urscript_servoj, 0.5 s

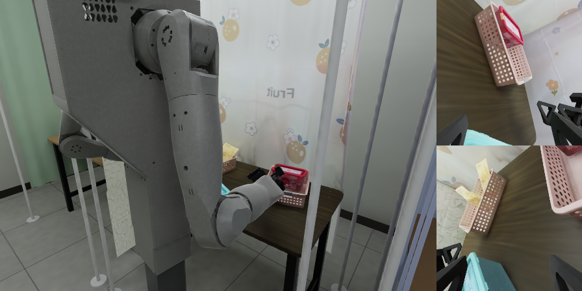R joints 11 -22 18 93 -54 -32 23, 465 -63 158, 50 79 -34, 32 -54 -78, 79. L joints -30 21 -4 -101 68 18 20, 407 190 167, 80 -56 -24, -9 -50 86, 78. Torso joints -116. Base. Head 0 62. Camera -375 -756 723, 62 71 -34, 76 -65 0
servoj([0.1975, -0.3769, 0.3078, 1.6251, -0.9401, -0.5546, 0.3965]) # right
rq_move(32) # right
servoj([-0.5166, 0.3723, -0.0763, -1.7632, 1.1939, 0.3117, 0.3429]) # left
rq_move(35) # left
set_torso([-0.116])
set_base([0.000, 0.000, 0.0000])
set_head([0.0000, 1.0785])

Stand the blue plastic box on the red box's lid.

servoj([0.3977, -0.4259, 0.3436, 1.7533, -0.9271, -0.4585, 0.4929]) # right
rq_move(34) # right
servoj([-0.7168, 0.4435, -0.0146, -1.8074, 1.1614, 0.2409, 0.5042]) # left
rq_move(34) # left
set_base([0.000, 0.000, 0.0019])
